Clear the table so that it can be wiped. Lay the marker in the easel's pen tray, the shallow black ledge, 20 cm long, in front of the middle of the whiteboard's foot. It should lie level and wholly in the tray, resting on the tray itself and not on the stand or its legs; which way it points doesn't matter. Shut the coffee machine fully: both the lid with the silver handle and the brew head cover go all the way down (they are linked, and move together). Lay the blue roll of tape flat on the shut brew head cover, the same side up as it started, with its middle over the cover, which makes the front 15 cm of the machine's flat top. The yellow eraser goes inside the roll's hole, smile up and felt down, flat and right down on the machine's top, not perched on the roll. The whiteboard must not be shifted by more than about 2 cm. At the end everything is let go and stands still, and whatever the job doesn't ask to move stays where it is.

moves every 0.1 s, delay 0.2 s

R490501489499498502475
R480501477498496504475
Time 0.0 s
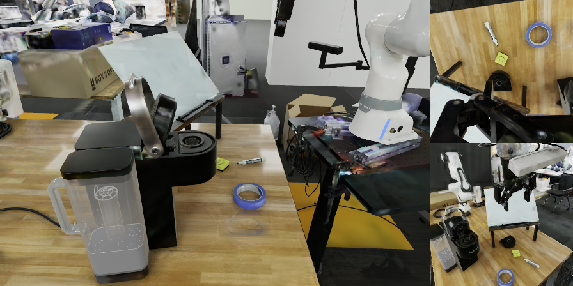C530 R537524429494598519484517403088e650447468

R474502471498495504476
R470502465497493505462
R467501461497493506470
R465500459497492507471
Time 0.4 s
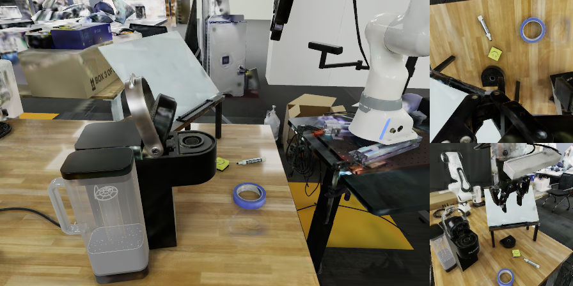C530 R533525422489598516488514402062e647447467

R471499467498493505487
R470498468498492506469
R467498466498491507469
R463498463497490508470
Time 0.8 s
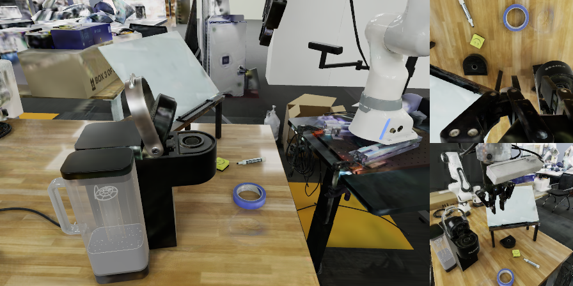C530 R525526412483598511494510401032e640446465

R470498469498491506486
R467499470498491506500
R463498471498490506500
R461498470497490507500
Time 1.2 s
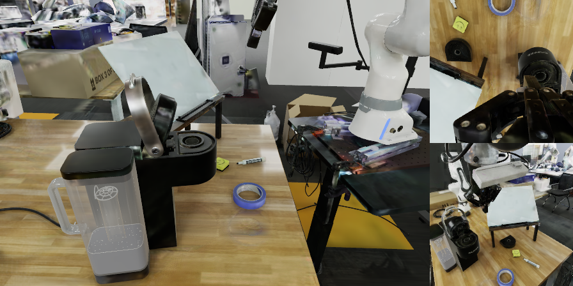C530 R517527403476597505500505400002e634447464

R464498473498491506498
R467498477498492505498
R471497481499493504498
R475496484499494503498
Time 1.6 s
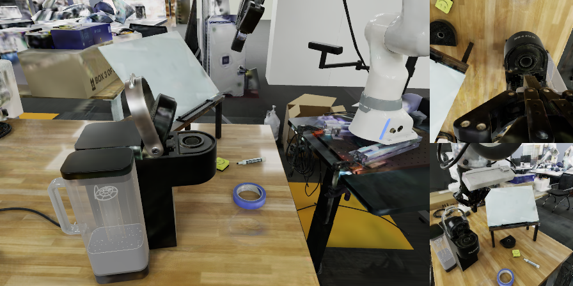C530 R508527396470596499507502400002e627448462

R478496486500495503498
R480496488500496503498
R482496489500496503498
R484496490500496503498
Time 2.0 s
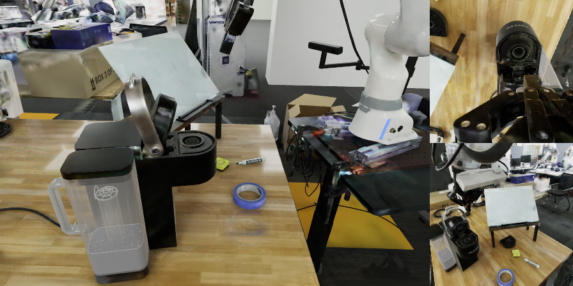C530 R503527393469595497511500401002e622449461

R484496490501496503498
R485496491501496503498
R486496491501496503498
R489497493501497502498
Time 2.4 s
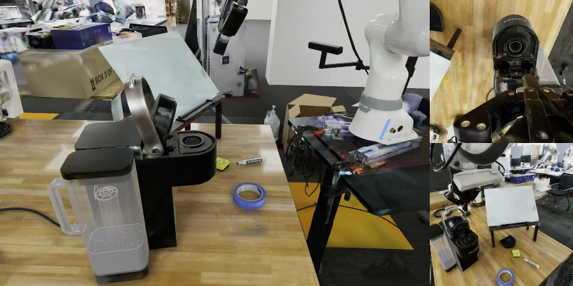C530 R501527391468595495512499401002e620449461

R491497494501497502498
R492496495501498502498
R493496496501498502498
R493496496501498502498
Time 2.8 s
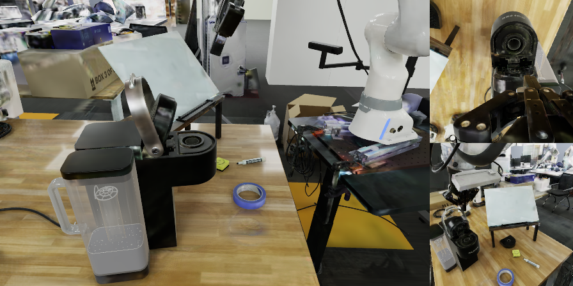C530 R499527390468595495513499401002e619450461

R494497496
R496498498
R497499499
hold
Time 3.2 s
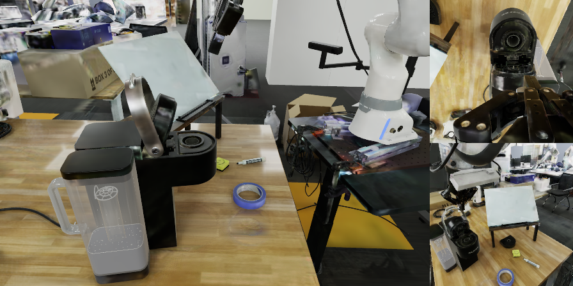C530 R498526389466594495515500401002e618450460

hold
hold
hold
hold
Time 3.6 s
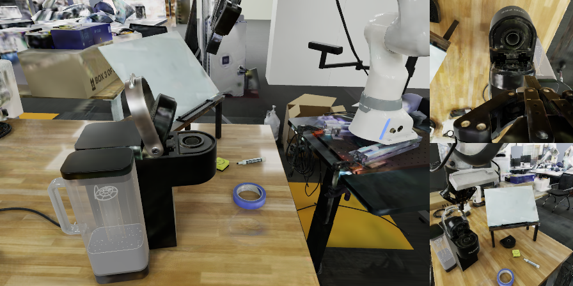C530 R497526389466594495515500401002e617450460

R486500499500500501498
R471500498500501502498
R464501497
R456503494499502502498
R452503492498502502498
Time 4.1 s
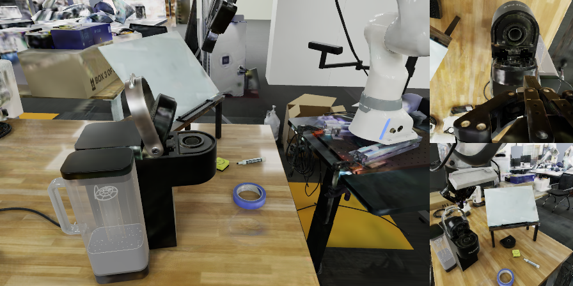C530 R493526389464593496515501401002e614451460

R450502490498502502498
R461501491498502502498
R460501490498502502498
R459500491
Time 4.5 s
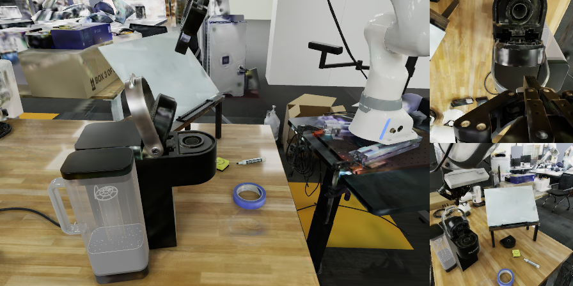C530 R479527388462592495515501401002e604456458

R454498491
R451501491499502501498
R449505491
R457506492
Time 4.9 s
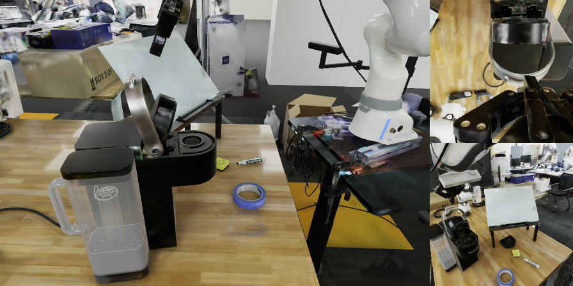C530 R467527386460591495514501401002e594462455

R459512493
R460516493
R466521495
R473526496
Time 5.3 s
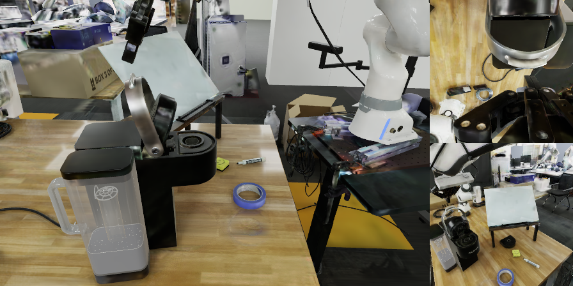C530 R455531384459591495514501401002e584471451

R484528498
R493528500
R506520502
R517513504
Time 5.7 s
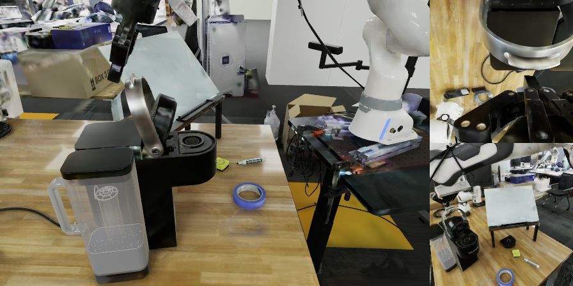C530 R449542383460592495514501401002e579478449

R530500508499502498498
R541488512500503496498
R555485515500504492498
R564486517500504490498
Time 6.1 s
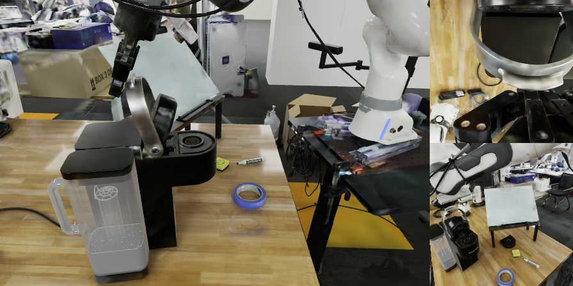C530 R451545381459591494517501401002e580477449

R572495517500504486498
R576502517500505484498
R564505515499505486498
R562511514499504486498
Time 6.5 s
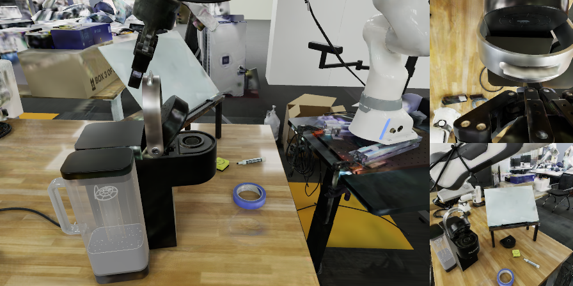C530 R463542384465594497517503401002e586470452

R562515514499504485498
R554514512499504486498
R555517512499504486498
R556521511499504486498
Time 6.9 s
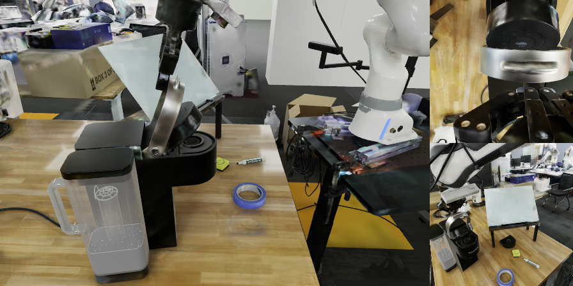C530 R474545386473596498516503401002e590465453

R549517510498503488498
R549520509498503487498
R549523509499503487498
R541517508499503489498
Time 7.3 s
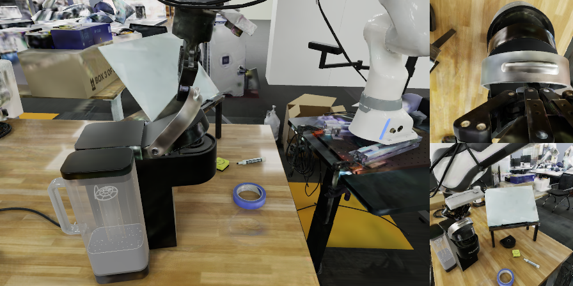C530 R484552387483598500515503401002e593463454

R538519507498503489498
R535518506498503489498
R531514505498503490498
R527514503498502491498
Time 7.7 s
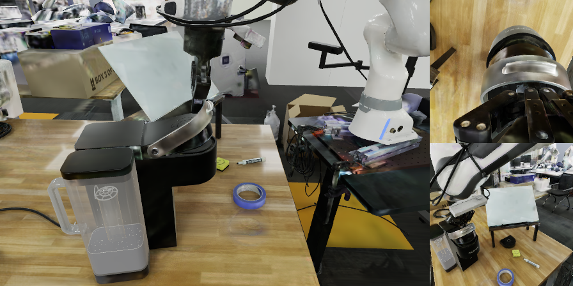C530 R491559389490599502515503401002e593463455

R524513501497502492498
R522514500497502493498
R519512500497502493498
R517510499496502494498
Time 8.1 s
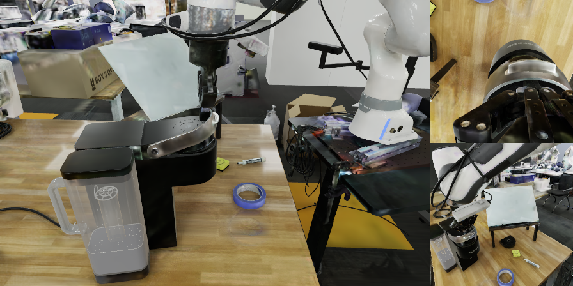C530 R495564390494600503515504401002e593463455

R515508499496502495498
R514508498496502495498
R513508498496502496498
R512508497496503496498
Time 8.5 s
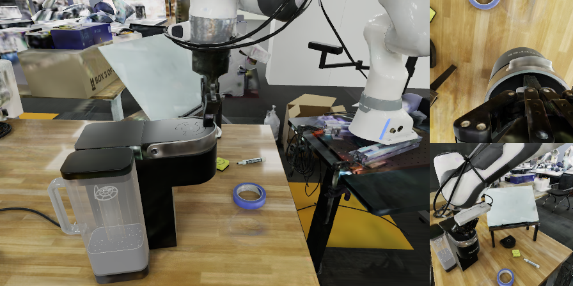C530 R497567391496600504515505401002e592464454

R512508497496503496498
R512508497496503496498
R512508497496503496498
R512508497496503496498
R512508497496503496498
R512508497496503496498
R512508497496503496498
R512508497496503496498
R512508497496503496498
R512508497496503496498
R512508497496503496498
R512508497496503496498
R512508497496503496498
R512508497496503496498
R520500501496502496498
R527491504496502496498
R541491510496502496514
R553491517496502496511
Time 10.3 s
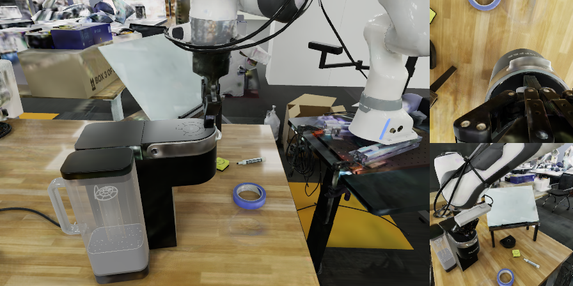C530 R497568391497600504515504401002e593463455

R560490523496501497510
R550491520497501498500
R547501521497501499509
R545513520497501499510
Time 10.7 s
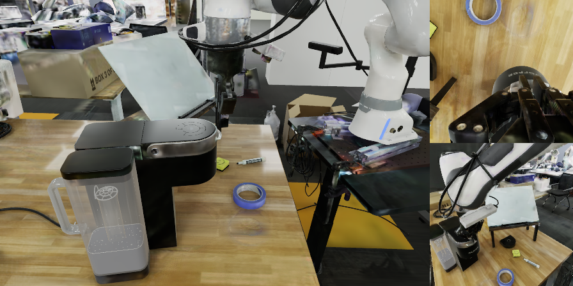C530 R508567394499600503516503401013e599459457

R546524521497501499509
R538519517497502498500
R532523515497502498509
R528527513497502499509
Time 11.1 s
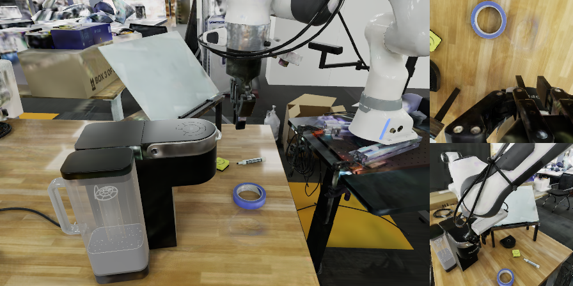C530 R516573399499600503517503401022e605455459

R526534513497501499509
R522527511497501499500
R518531511498501499510
R514536510498501499509
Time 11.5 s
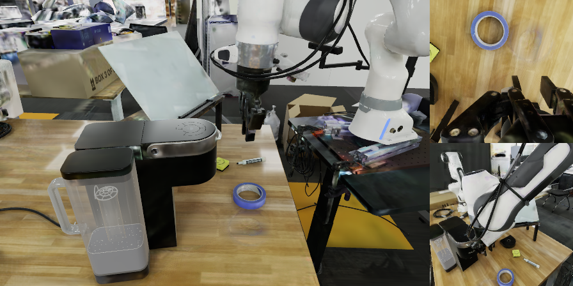C530 R522582401499600502517502401031e605455459

R512543511498501499509
R510536510
R509539509
R508540509
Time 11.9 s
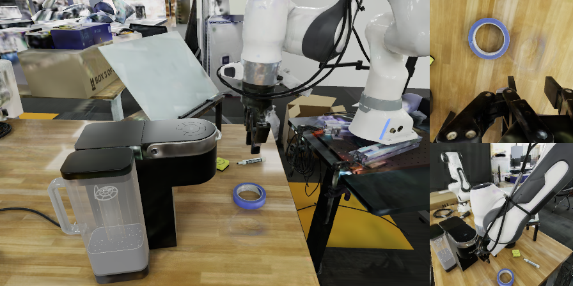C530 R525592403500600500518500402041e602457459

R509544509
R509535507
R511536506500503500500
R511536505
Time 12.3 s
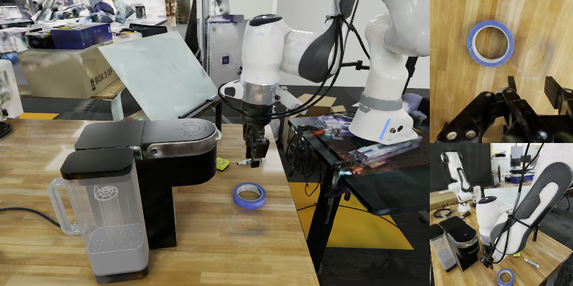C530 R526604405501600500520500402041e595461458

R512537506500503501500
R512533505500503501500
R512529505500503500500
R511523504500504500500
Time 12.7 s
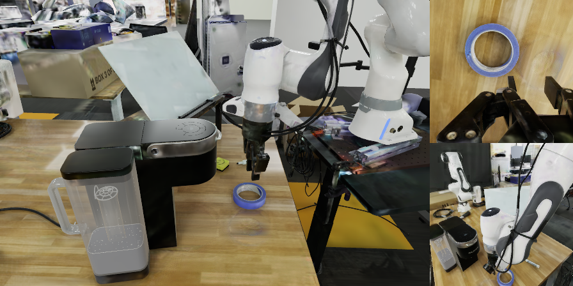C530 R527616407500600500521500402041e589465456

R509517503500504500500
R508513503500504501500
R507510502499504501500
R506509502499504501500
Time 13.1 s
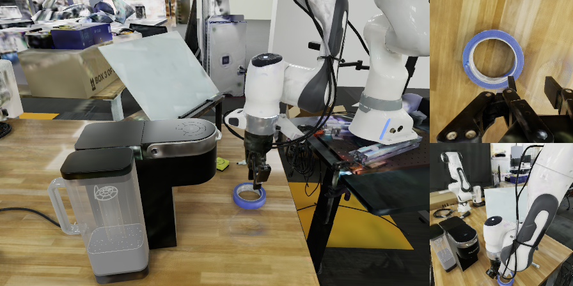C530 R529623408501600501521501402041e586469455

R507508502499504500500
R507508502500504500500
R507508502500504500500
R506505501500505500500
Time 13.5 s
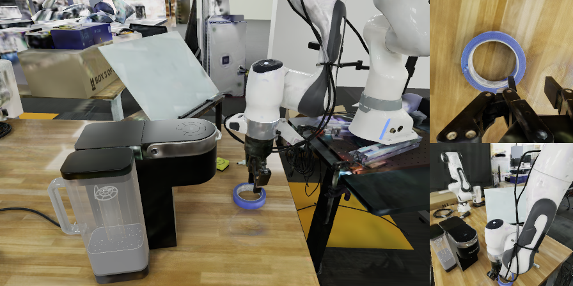C530 R530626408501600501522501402041e584471454

R505503500499505500500
R504500499499505501500
R503499499499504501500
R503498500499504501500
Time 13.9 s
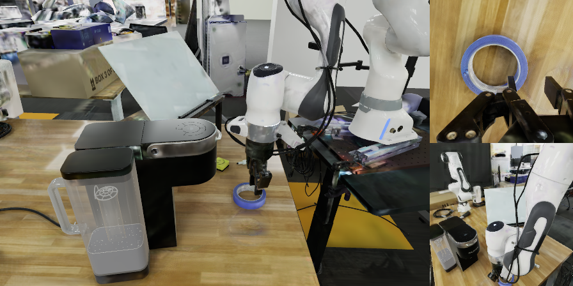C530 R530627409501600501521501402041e583471453

R504498500500504500500
R505499501500504500500
R505499501
R504499501
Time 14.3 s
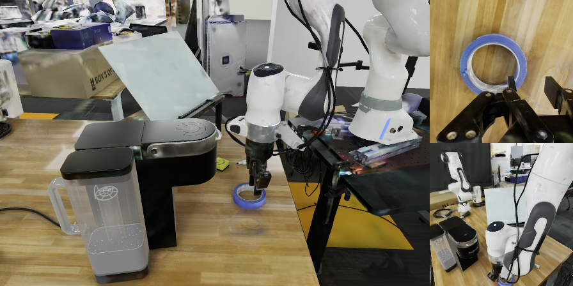C530 R530627408500600501519501402041e583472453

R503498501
R502497501
R501497501
R501497500
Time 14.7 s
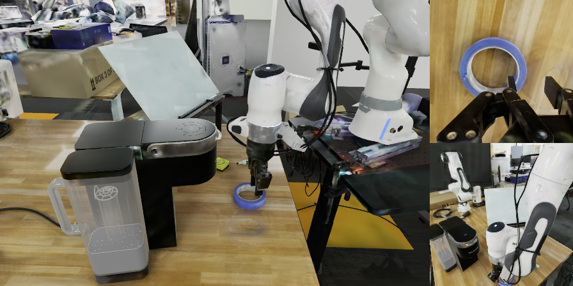C530 R531628408500600501517500402041e583472453

R500497500
R500510500
R499520500
R499528499
R498528499
R497529498
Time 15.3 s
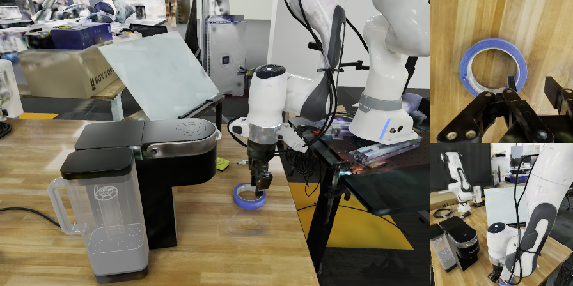C530 R531629409500600501517501402041e583473452

R494528497
R492526497
R492524496
R492523497
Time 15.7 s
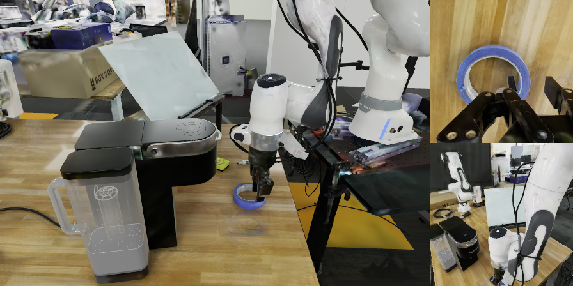C530 R533635409500600500517500402041e580476451

R492521497
R492521497
R492520497
R493519497
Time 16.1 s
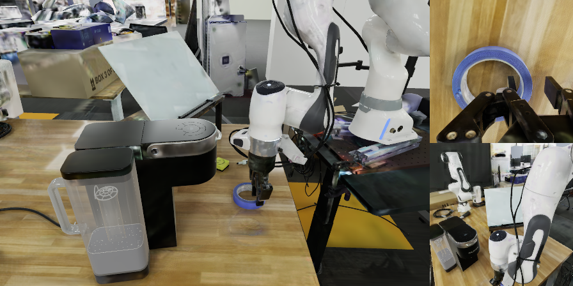C530 R533639409500600500517500402041e578479449

R493516497
R493513498
R493511498
R493510498
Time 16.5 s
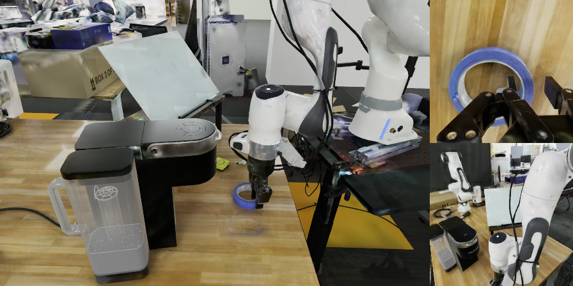C530 R532641409501600500517500402041e577480448

R494510498
R496508498
R498505499
hold
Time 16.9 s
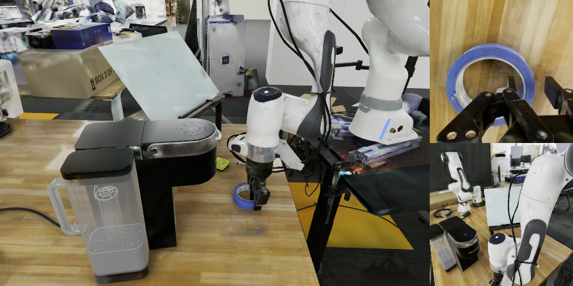C530 R531643408500600501518501402041e576482448

hold
R501497501
R501497501
R501497501
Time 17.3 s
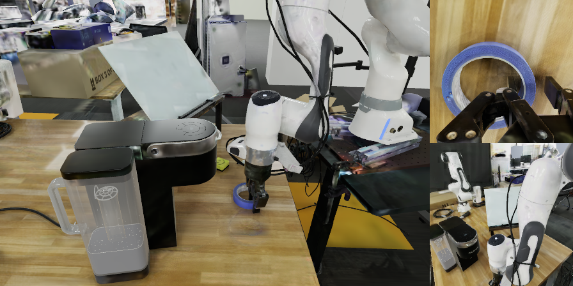C530 R530644408500600501518501402041e575483447

R501497501
R501497501
R501497501
R501497501
R501497501
R501497501500500500460
R501497501500500500460
R502498501500500500460
R502498501500500500476
R503499501500500500487
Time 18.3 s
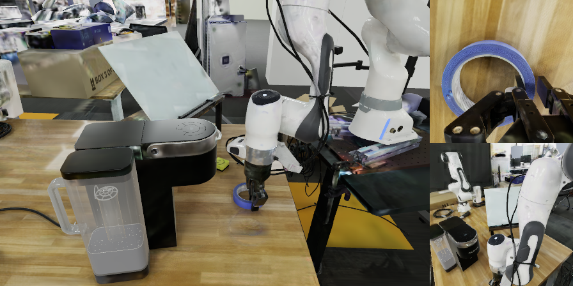C530 R530644408500600500518500402013e576483447

R502499501500500500487
R501499501500500500487
hold
hold
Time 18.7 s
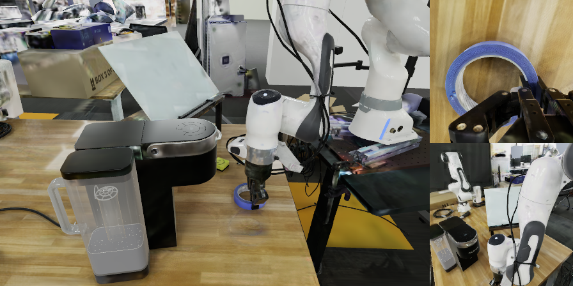C530 R531644408500600501518501402013e576483447

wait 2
R499484499
R498467499
R495446498500499500490
R495429499
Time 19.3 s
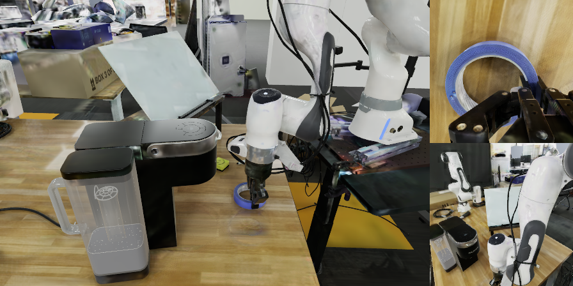C530 R530641408499600500518500402013e578480449

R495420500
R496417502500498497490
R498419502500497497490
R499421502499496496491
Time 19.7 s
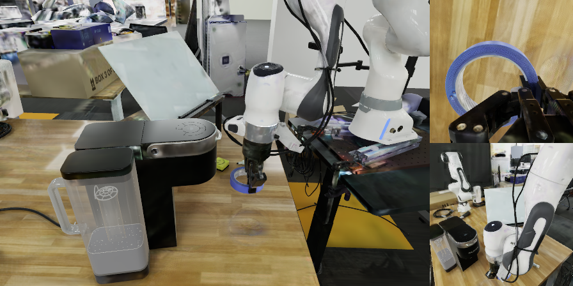C530 R526620407497600501517502402008e586469454

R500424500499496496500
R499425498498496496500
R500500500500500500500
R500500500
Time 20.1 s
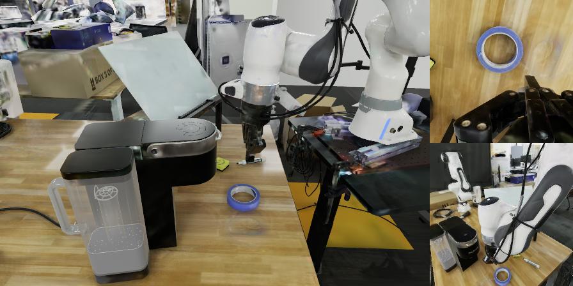C530 R524596408497600502519503402000e598459459

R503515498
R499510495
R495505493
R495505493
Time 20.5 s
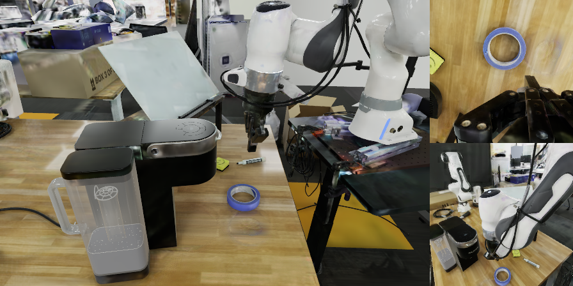C530 R525595409496600504518504402000e602456460

R495505493
R493499505498499499514
R492492517498500498509
R491500529498500498523
R492507537497499497511
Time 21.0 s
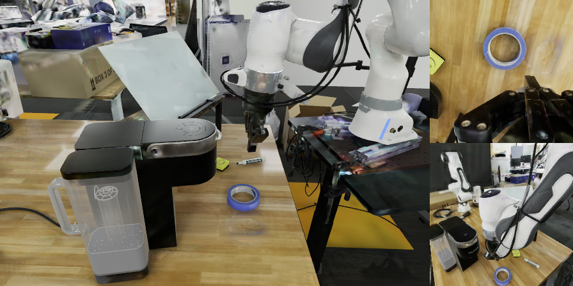C530 R524595411496600504518504402013e602456461

R496511534497498497513
R499524526496498497516
R500534518496499497515
R500544513496499497515
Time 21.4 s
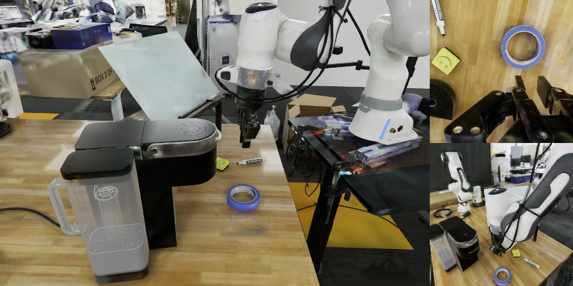C530 R521597422497600504517504402024e600457464

R499551508496498497505
R497553505497497497500
R496549502498497498500
R494540500498497498500
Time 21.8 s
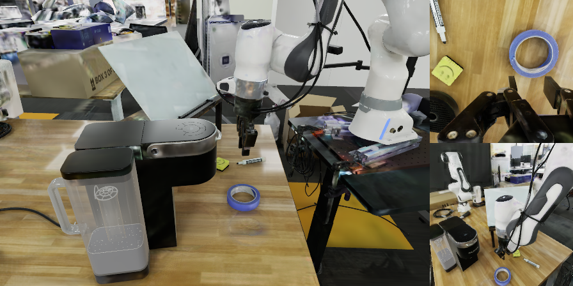C530 R522609427499600501516501401042e594460465

R492533497
R491526496
R492522496
R493519496
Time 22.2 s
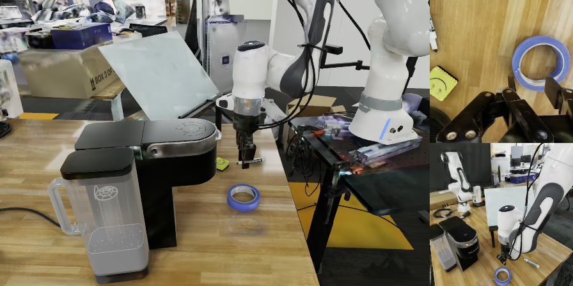C530 R522620428501600499516499401042e586466465

R493517496
R494516496
R494515497
R494515497
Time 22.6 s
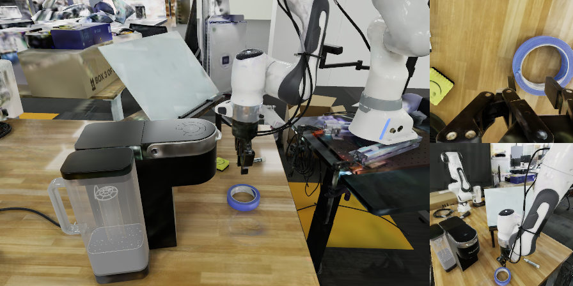C530 R522624427501600499517499402042e583469464

R494514497
R494512497
R494509496
R494506496
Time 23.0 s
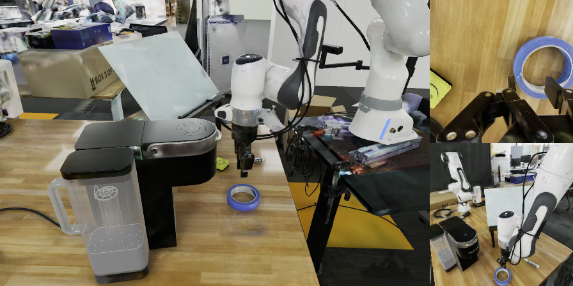C530 R522627428501600499518499402042e582471463

R494505497
R495504497
R495505497
R496505497
